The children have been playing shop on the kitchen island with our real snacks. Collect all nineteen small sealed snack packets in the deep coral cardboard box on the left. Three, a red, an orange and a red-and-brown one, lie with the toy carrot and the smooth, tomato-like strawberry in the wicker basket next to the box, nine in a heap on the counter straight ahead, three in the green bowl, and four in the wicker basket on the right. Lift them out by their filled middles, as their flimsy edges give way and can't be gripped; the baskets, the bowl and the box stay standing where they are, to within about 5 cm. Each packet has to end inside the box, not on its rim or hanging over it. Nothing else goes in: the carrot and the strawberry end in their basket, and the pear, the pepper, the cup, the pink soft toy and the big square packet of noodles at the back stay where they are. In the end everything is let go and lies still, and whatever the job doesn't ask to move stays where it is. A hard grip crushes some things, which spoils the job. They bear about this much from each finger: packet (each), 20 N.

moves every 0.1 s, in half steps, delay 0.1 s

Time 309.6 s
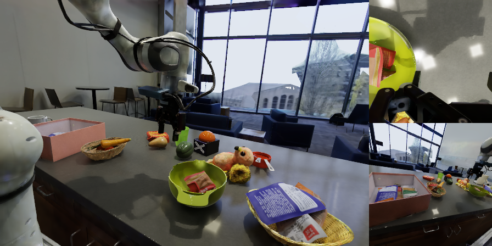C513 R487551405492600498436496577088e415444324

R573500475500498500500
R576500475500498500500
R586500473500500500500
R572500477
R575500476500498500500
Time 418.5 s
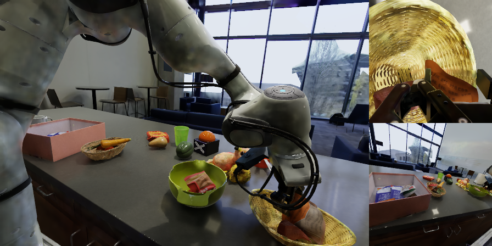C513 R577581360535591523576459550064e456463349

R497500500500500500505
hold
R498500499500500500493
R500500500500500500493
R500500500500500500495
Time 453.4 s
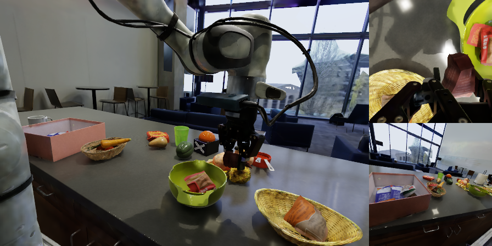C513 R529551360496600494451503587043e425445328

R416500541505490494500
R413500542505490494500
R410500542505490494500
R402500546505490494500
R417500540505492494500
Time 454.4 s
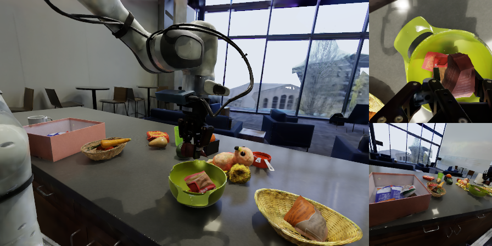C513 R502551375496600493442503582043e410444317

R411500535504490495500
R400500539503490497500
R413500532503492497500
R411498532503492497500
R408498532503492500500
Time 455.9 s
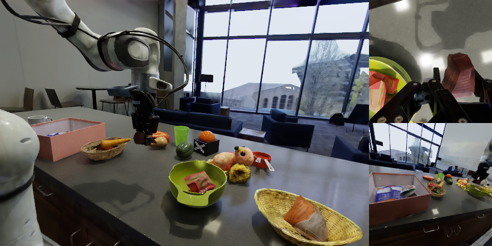C513 R462551396499600491431506572043e400446308

R409502531505494504500
R406504531505494504500
R398504535505492504500
R413504526503494503500
R412504528502494504500
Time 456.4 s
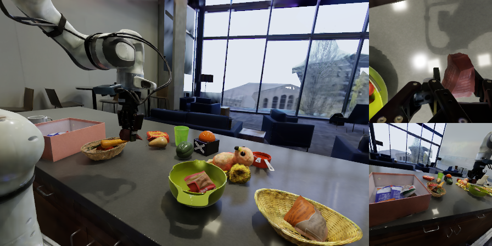C513 R447551403499600490427506568043e399446307

R410504529502494504500
R402502536503494505500
R417502530502494504500
R418502533502494504500
R414502537500494506500
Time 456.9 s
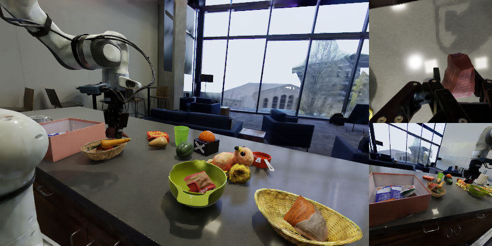C513 R434551408499599490424506565043e399446307

R406502544502494507500
R420502540500496506500
R418502541500494506500
R416502544500494506500
R405502548499494507500
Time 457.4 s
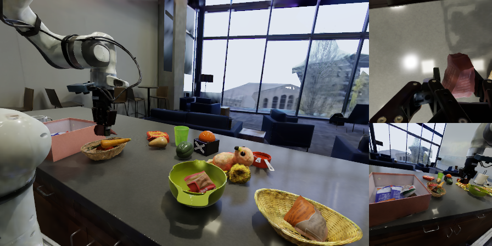C513 R420551415499599490421506561043e400446310

R418504541500496506500
R417504543499494507500
R414504543499494507500
R405504548499494507500
R418504541499496507500
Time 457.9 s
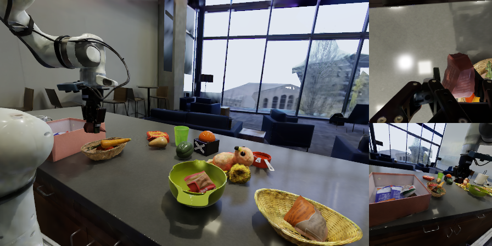C513 R407551422499599489418505557043e401445316

R416504541499494507500
R412504543499494507500
R403504547499494507500
R417504540499496507500
R414504540499494507500
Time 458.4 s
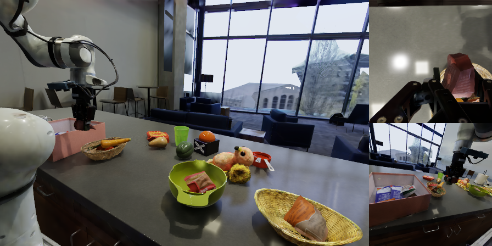C513 R393551429499599488416506553043e402444324

R412504543499494507500
R403504547499494507500
R417504540499496507500
R416506541499494507500
R416506544499494507500
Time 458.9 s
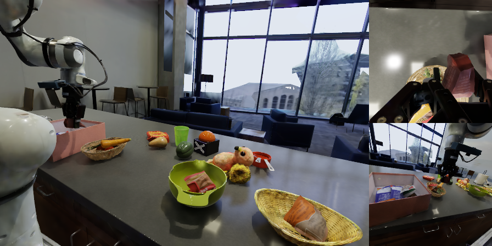C513 R379551435498599488413504550043e402444333

R408504548498492506500
R424504541499494504500
R423504542499492502500
R420504543499492502500
R412504546497492503500
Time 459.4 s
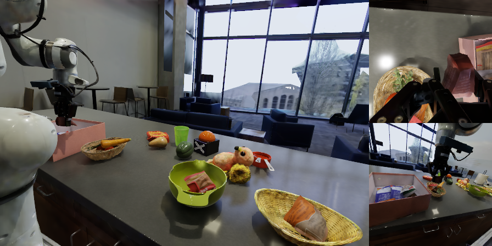C513 R365551442496599488411502546043e402446343

R424502538497492503500
R423502539497492503500
R421502541497492503500
R410502545497492503500
R422502537496492502500
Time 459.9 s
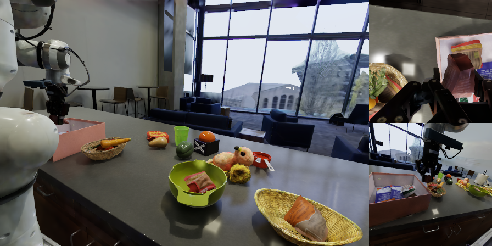C513 R352551449495599487409501542043e402449353

R419506537496492502500
R417508540496492502500
R409510546497490503500
R421508538497492503500
R426528535496492505500
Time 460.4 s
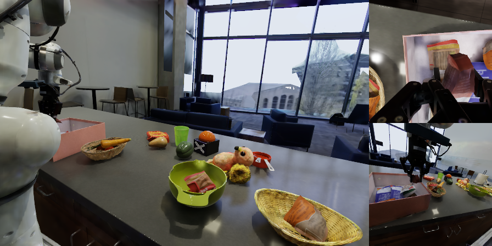C513 R338553456496599486407502538043e400455365

R433546533496492505500
R433562533496490505500
R445552525497492503500
R456564521499496504500
R466568519
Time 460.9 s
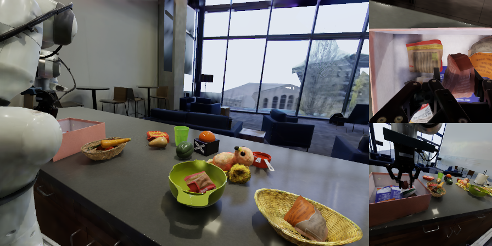C513 R330562460496598483406502533043e397462375

R474572515
R478568513
R481546510
R482536509
R484528507
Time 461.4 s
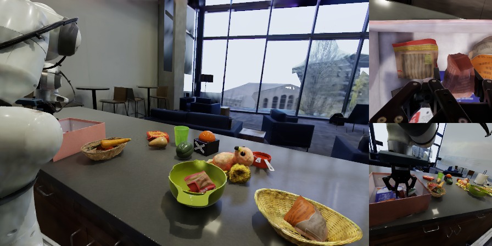C513 R328574461496598482406502533043e396467381

R484526507
R485524506
R488524505
R488522505
R488520505
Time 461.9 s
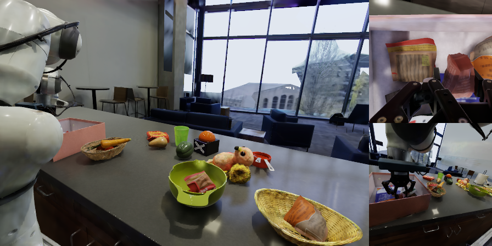C513 R327579462495598482406502533043e395469383

R488520505
R489518504
R489512504
R489508504
R491504505
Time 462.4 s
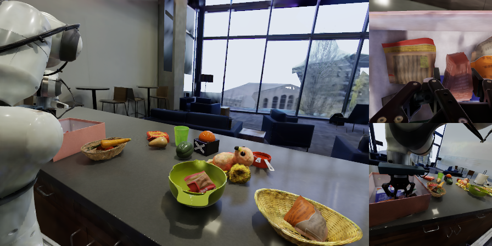C513 R327581462496598482406502533043e395470384

R491502505
R491502505
R492502501
R496502499
R498502496
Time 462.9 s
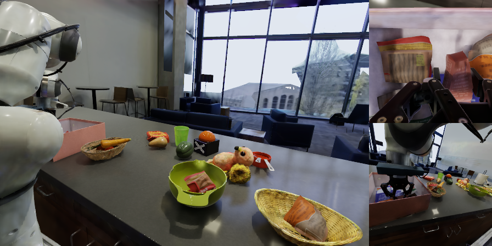C513 R325582463494599484406500533043e394470384

R501502496
R504500495
R504498495
R503498497
R503496497
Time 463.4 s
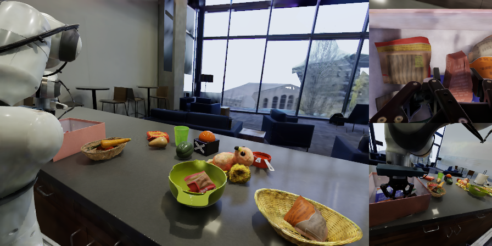C513 R325582462494599484406500533043e394470384

R504496498
R504496498
R503496500
R501496498
R501496498
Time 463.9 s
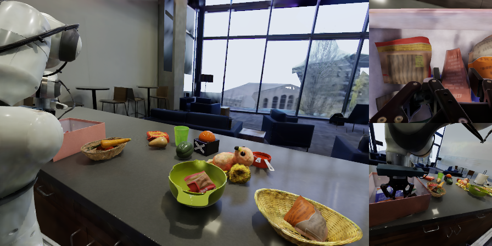C513 R325582463494599484406500533043e394470384

R503498497
hold
hold
hold
hold
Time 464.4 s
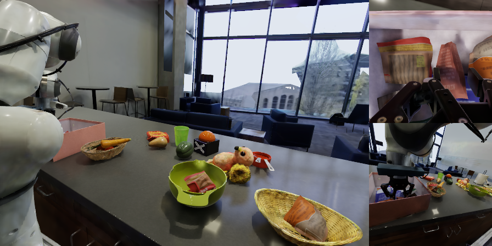C513 R326582462495599484406500533043e394469383

hold
R499498502500500500516
R499498502500500500516
R499488502500500500514
R499480504500500500505
R502452501
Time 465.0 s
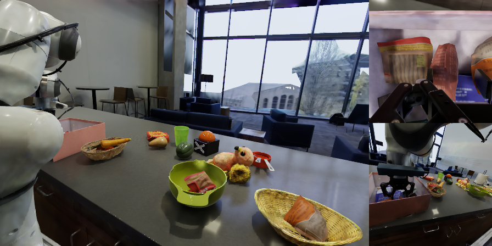C513 R326581462495599485406500533059e395468382

R506430500
R516394490497500500517
R525368482496502502517
R554368467496512499516
R582378452497522495506
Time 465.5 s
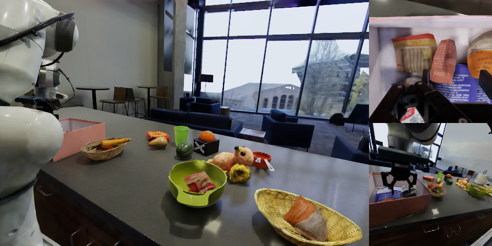C513 R330565463496599487407501536077e396462375

R596422442498526493500
R599458434498526493500
R596486432498526493500
R572498445498520496500
R567502452500520497500
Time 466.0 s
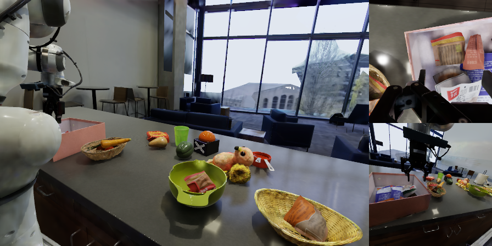C513 R348554455500599487413506550076e400452361

R567500454501520498500
R574500452503522497500
R559498461503518500500
R560496459504520498500
R564496457504520498500
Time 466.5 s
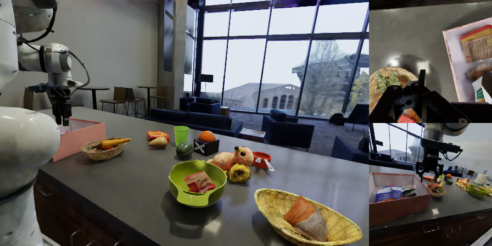C513 R362555448502599488421509560076e402448351

R571496455504522498500
R558496462506518500500
R559496464506520500500
R562496460506520500500
R569498458504522498500
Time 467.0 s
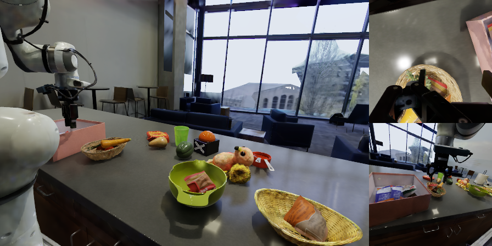C513 R376555441504599490429510570076e403445340

R555496465506518500500
R557496467506518500500
R559496464506520500500
R569496461507522498500
R554496470506518500500
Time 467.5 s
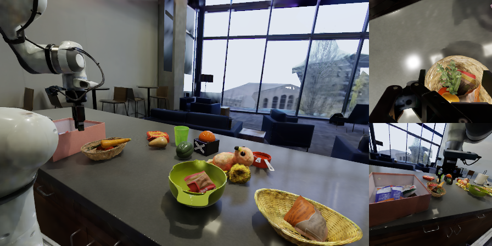C513 R390555434506599491440511579076e403444330

R555494468507518498500
R558494468507518498500
R569496464507520498500
R557496472507516498500
R563494472507518498500
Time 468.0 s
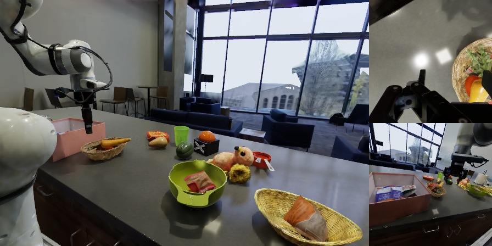C513 R403556427507600493451510587076e403444321

R566494472507518495500
R574494468507520495500
R562494476507516495500
R566494474507516495500
R573494472506516492500
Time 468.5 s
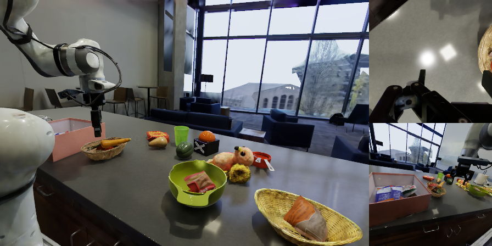C513 R415556421507600495463507592076e401445313

R584494469508520491500
R570492475506516492500
R573492475506516492500
R576492475506516492500
R585492470506518490500
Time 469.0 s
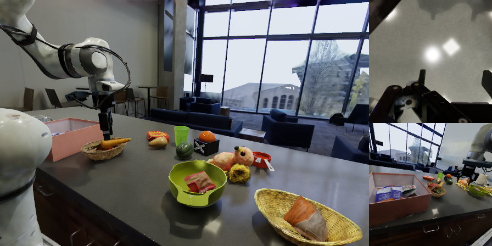C513 R429556414508600497475505597076e399446308

R572492477505514491500
R573492475505516491500
R577492473506516492500
R588492470508520491500
R575492476506514492500
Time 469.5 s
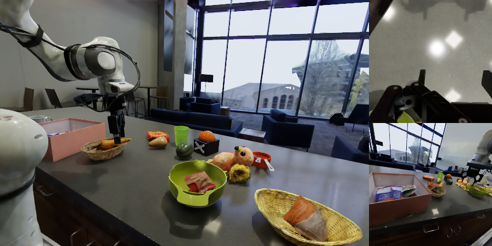C513 R443556408511599499488502599076e397447304

R576492475505516491500
R579492475505516491500
R590492471505518491500
R576492478505514494500
R579492475505516494500
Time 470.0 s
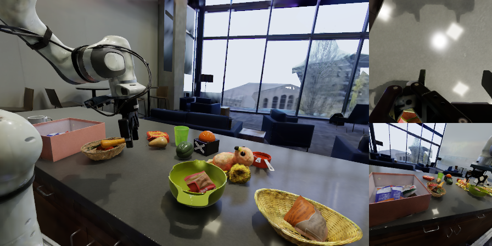C513 R457556402513599501501499600076e394448303

R583490473506516492500
R594490469505518491500
R579492475504514493500
R579492475504514493500
R584494474504516493500
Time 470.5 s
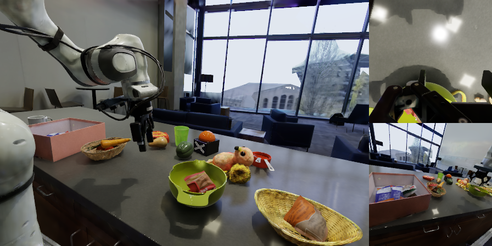C513 R469556395515599504514494599076e393448304

R595494470504518493500
R582496477502514494500
R585498477502514494500
R590498476502516494500
R603496471504518495500
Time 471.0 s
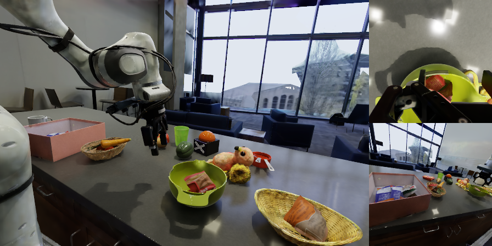C513 R482556389518598506526489596076e393447306

R589496478501514496500
R595494477501514496500
R600494477501514496500
R611492473501518496500
R597494477500514497500
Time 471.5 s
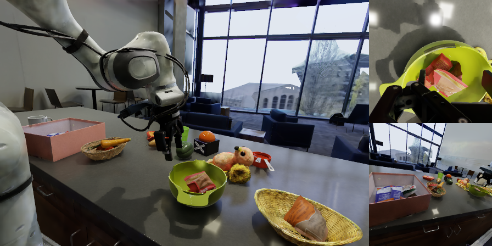C513 R495556383521597509538483591076e396446310

R600494477500514497500
R604496475500514497500
R613496472501516496500
R597496477500512497500
R600498477501514498500
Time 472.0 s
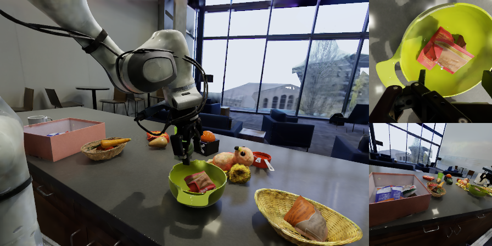C513 R509556376524597510549480585076e402445314

R603498477501514498500
R613498474504518498500
R598500480504514498500
R600500480504514498500
R605502478506514500500
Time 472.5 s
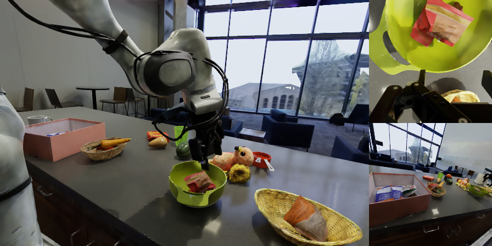C513 R523556370526596511559475577076e410444318

R611500473506516500500
R599500479503510500500
R603502477503512500500
R605502478503512500500
R614502473506514500500
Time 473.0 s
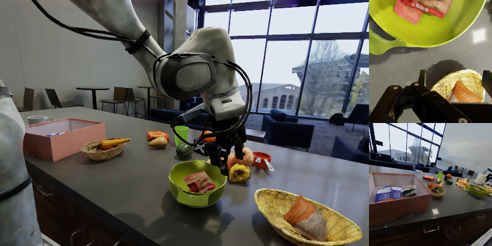C513 R536556364528595513568471567076e418444323

R600502480503510500500
R605504478503512500500
R607506478504512498500
R616508474504514498500
R602508478503510497500
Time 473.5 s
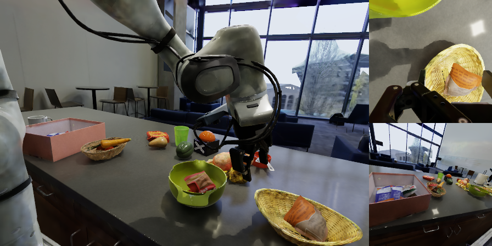C513 R550556357530594515576467557076e427446328

R603520480503510500500
R604530482504512498500
R606536482506514500500
R597534487503510500500
R586542494501506498500
